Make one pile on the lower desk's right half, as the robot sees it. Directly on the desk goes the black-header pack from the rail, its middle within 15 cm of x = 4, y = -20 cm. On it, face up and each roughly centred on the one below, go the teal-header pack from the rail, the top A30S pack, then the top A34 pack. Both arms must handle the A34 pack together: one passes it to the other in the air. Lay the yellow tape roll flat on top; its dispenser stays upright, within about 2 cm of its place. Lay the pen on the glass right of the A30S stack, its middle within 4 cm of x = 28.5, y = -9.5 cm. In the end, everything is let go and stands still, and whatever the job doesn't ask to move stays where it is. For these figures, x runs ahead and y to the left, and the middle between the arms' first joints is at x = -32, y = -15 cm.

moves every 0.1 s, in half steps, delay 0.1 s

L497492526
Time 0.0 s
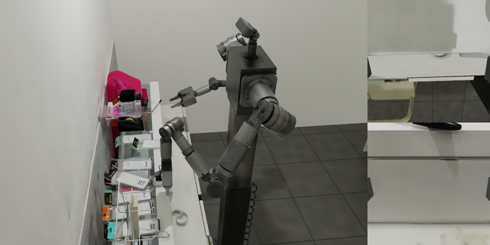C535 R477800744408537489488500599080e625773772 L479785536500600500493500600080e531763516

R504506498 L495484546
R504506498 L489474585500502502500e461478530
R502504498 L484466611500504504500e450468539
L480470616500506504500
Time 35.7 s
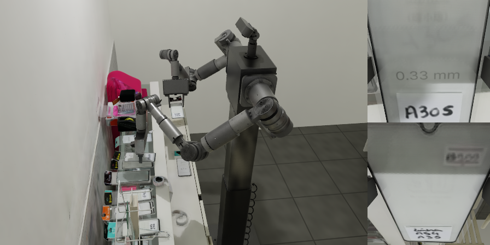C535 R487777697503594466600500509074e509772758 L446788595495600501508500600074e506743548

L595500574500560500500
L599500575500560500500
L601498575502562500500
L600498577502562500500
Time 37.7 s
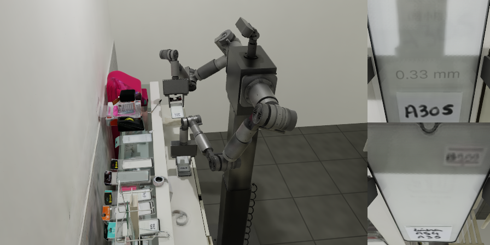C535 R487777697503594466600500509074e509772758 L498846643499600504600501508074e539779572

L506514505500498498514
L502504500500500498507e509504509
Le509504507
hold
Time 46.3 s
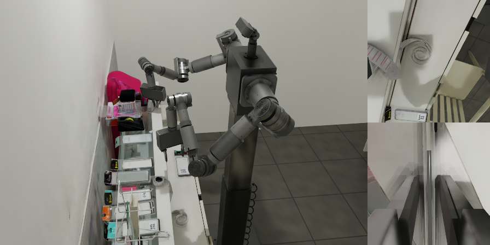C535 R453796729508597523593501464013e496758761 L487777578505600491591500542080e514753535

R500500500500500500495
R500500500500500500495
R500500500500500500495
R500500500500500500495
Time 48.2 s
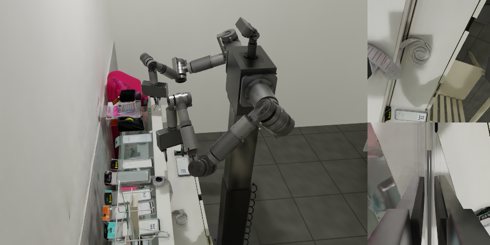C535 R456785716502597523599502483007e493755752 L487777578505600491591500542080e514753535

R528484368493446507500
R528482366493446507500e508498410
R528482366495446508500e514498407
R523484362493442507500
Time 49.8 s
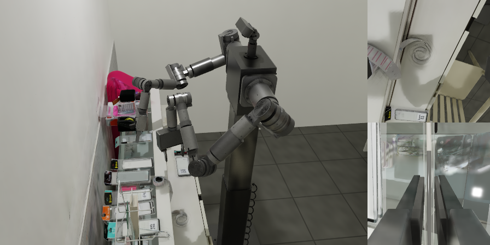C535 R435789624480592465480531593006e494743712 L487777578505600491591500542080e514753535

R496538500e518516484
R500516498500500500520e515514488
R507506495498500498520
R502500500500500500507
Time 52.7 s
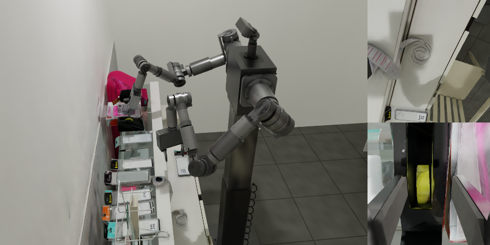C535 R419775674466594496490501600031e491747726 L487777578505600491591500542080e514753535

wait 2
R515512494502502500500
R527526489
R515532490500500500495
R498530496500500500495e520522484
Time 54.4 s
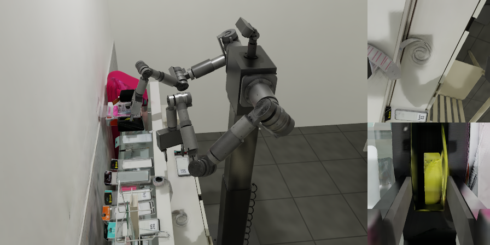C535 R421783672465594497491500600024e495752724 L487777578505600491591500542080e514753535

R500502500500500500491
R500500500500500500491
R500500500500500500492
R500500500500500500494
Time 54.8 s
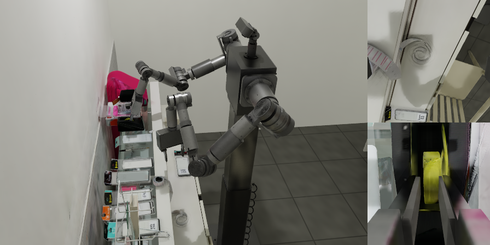C535 R421783672465594497491500600012e495752724 L487777578505600491591500542080e514753535

R500500500500500500495
hold
R500500500500500500505
R500484500
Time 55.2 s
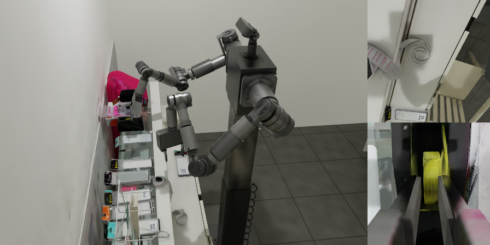C535 R421783672465594497491500600011e495752724 L487777578505600491591500542080e514753535

R500468500
R498454500e496480477
R496446500e495476473
R499450492
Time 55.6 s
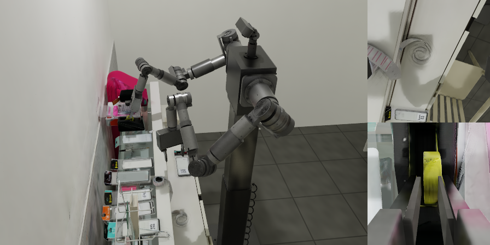C535 R421777673466594497491500600011e494750722 L487777578505600491591500542080e514753535

R498456496
R498474500
R498490500
hold
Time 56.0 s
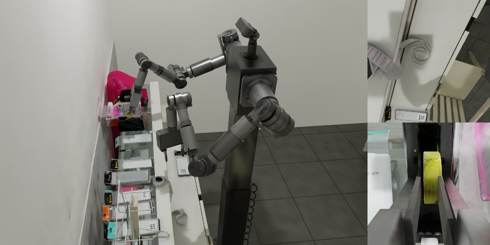C535 R421770673465594497491500600011e493746720 L487777578505600491591500542080e514753535

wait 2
R525500497494502499500
R551500493490504499500
R586506487480508498500
R612510484474510499500
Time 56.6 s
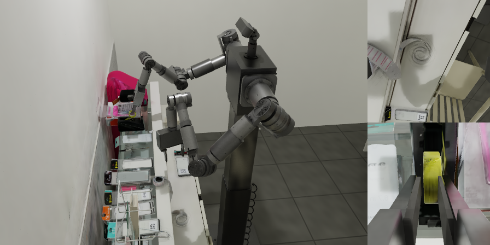C535 R429769671465594492494506600011e496751720 L487777578505600491591500542080e514753535

R621524479464514498500
R619536475458516498500e607604495
R620548473452518495500
R620556469448518494500
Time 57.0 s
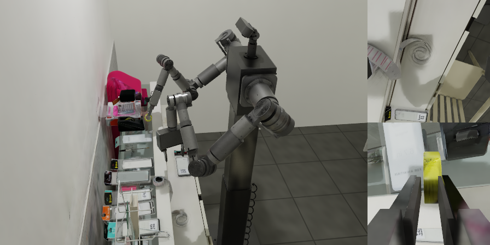C535 R452773667463588471504533594011e514770721 L487777578505600491591500542080e514753535

R618562472448520494500
R619564475448520494500
R617576474450520493500e727570558
R613586478453518491500e737542578
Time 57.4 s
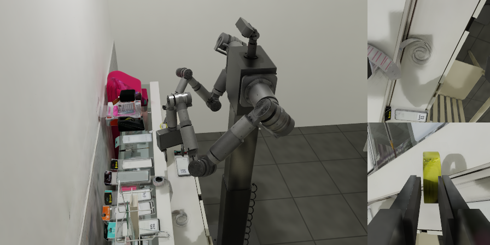C535 R474782659457571444516567572011e552788724 L487777578505600491591500542080e514753535

R600606487465514492500
R592620488471512493500
R576630488477510491500
R563638493483508492500
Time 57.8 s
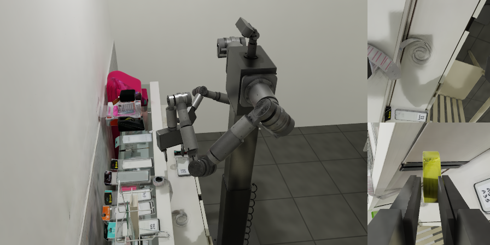C535 R491801654452553430523585548011e593792739 L487777578505600491591500542080e514753535

R545634495488504495500
R536638498495502493500
R520624500
R510610501
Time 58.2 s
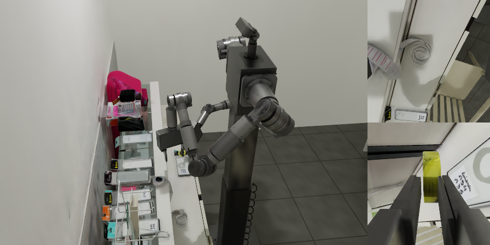C535 R499827653450548428527588540011e604789750 L487777578505600491591500542080e514753535

R502570502
R502540502
R500516502500500500514
R500506502500500500513
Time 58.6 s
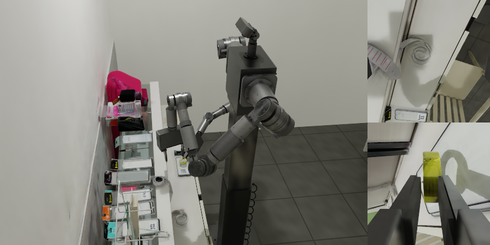C535 R499840653451549428528587540015e601790755 L487777578505600491591500542080e514753535

R500502500500500500505
hold
hold
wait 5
R509498513
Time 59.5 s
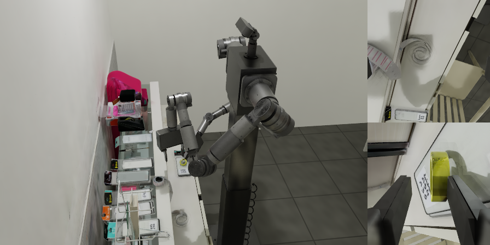C535 R499840653451549428528587540025e601790756 L487777578505600491591500542080e514753535

R519494528
R526472539
R532452544
R529436545500500500534
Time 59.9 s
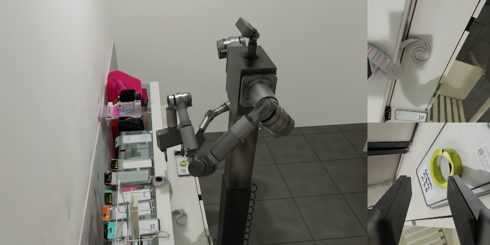C535 R503836658451548427527587540025e605788760 L487777578505600491591500542080e514753535

R529428545500500500534
R522438537500500500537
R519452528500500500521
R510474515500502500506
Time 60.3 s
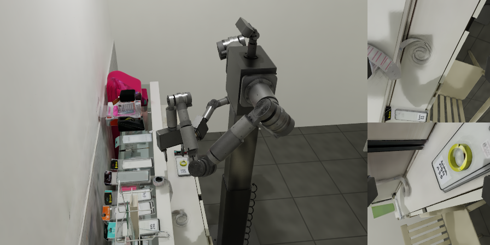C535 R508822666451548427527588540077e613784765 L487777578505600491591500542080e514753535

R503494506
hold
hold
hold
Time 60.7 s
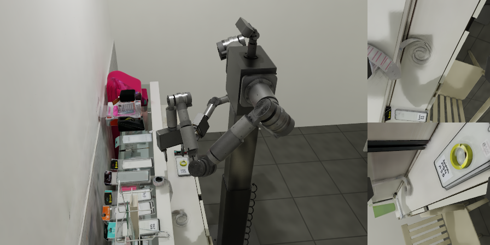C535 R509820667451548427527588540080e615783766 L487777578505600491591500542080e514753535

hold
hold
hold
hold
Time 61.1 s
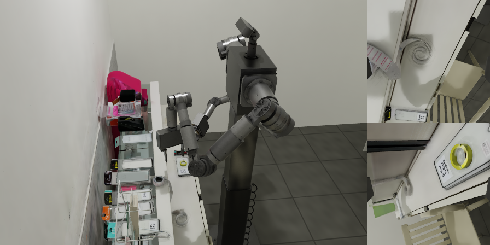C535 R509820667451548427527588540080e615783766 L487777578505600491591500542080e514753535

hold
hold
hold
hold
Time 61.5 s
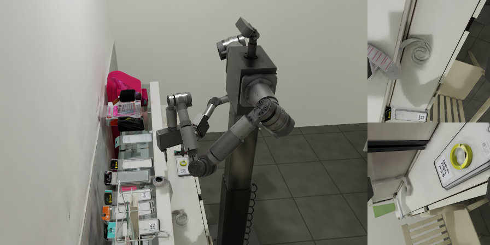C535 R509820667451548427527588540080e615783766 L487777578505600491591500542080e514753535

hold
hold
hold
hold
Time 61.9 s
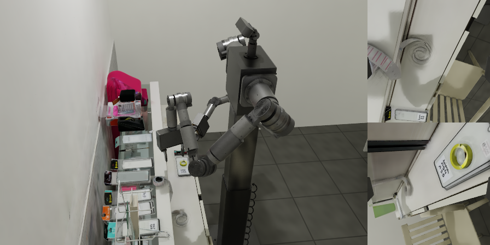C535 R509820667451548427527588540080e615783766 L487777578505600491591500542080e514753535

done
